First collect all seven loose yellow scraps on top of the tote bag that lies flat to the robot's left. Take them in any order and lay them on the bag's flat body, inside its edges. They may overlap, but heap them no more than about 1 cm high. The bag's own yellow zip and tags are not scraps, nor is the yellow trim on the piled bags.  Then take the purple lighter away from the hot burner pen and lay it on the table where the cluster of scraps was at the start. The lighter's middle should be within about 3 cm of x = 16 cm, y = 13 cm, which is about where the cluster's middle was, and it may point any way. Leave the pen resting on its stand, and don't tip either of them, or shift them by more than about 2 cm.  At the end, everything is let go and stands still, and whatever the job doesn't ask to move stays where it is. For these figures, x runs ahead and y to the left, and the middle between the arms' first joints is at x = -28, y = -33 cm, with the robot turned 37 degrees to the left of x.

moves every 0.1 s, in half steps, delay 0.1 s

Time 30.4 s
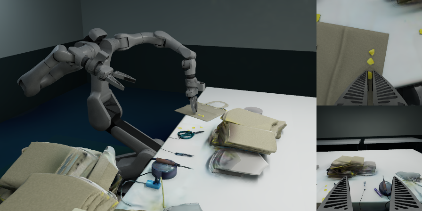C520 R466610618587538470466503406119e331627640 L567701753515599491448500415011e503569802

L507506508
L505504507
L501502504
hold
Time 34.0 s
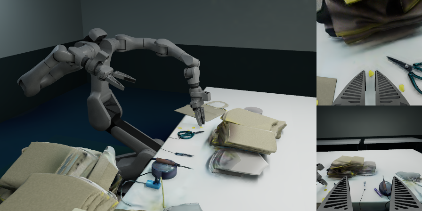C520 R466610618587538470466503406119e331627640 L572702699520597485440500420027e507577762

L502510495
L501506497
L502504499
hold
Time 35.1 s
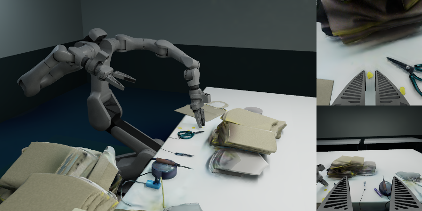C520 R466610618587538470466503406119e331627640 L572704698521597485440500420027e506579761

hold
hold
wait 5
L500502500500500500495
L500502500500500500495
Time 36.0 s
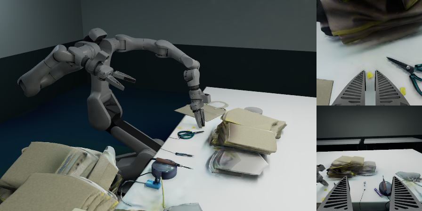C520 R466610618587538470466503406119e331627640 L572704698521597485440500420026e506579760

L500502500500500500492
L500502500500500500492
L500500500500500500492
L501500502500500500494
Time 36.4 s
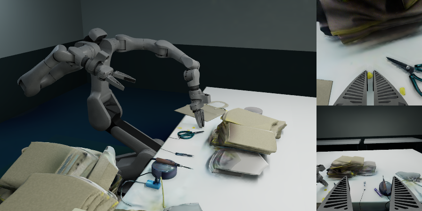C520 R466610618587538470466503406119e331627640 L572705698520597485440500420015e506579760

L501500502500500500495
L500500500500500500495
L500500500500500500495
L506484517500500500506
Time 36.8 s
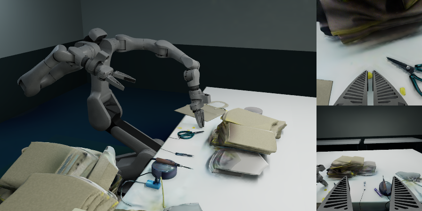C520 R466610618587538470466503406119e331627640 L572705698520597485440500420013e507578762

L512468534
L521466554
L525474565
L522482562
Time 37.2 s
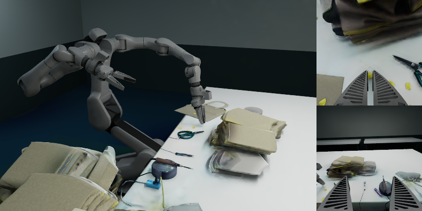C520 R466610618587538470466503406119e331627640 L575700706521597485440500420013e507576767

L521486560
L523490564
L522492562
L520494563
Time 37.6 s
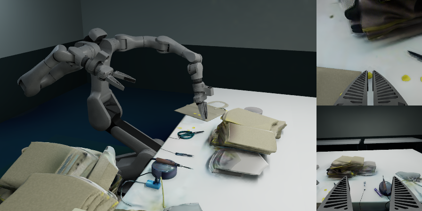C520 R466610618587538470466503406119e331627640 L580698719521597485440500420013e508574774

L521498565
L521498560
L511496532
L509498526
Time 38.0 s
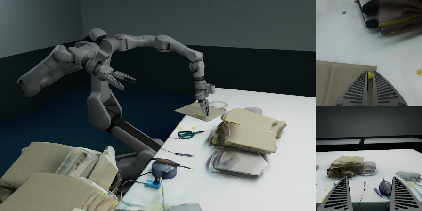C520 R466610618587538470466503406119e331627640 L584699730521597485440500420013e508573780

L509502531
L512504534
L513502525
L510500518
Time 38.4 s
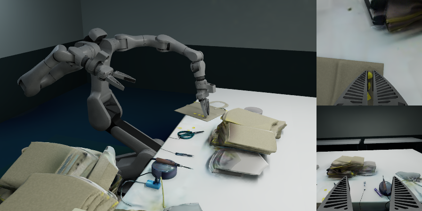C520 R466610618587538470466503406119e331627640 L586700736520597485440500420013e508573781

L505498509
L505500507
L505502507
L505504509
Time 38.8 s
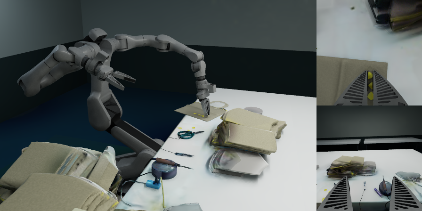C520 R466610618587538470466503406119e331627640 L587700739520597485440500420013e508573782

L505506507
L503506508
L503506508
L502504506
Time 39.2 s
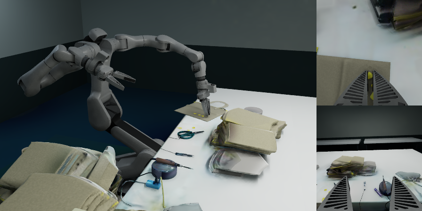C520 R466610618587538470466503406119e331627640 L588701740521597485440500420013e508574782

hold
hold
hold
hold
L500500500498500501525
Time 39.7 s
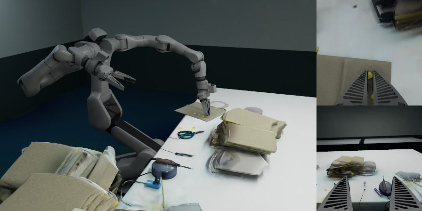C520 R466610618587538470466503406119e331627640 L588701741521597485440500420013e508574782

L500498500500500500525
L486486477501500502515
L470472451501502504500
L473474452
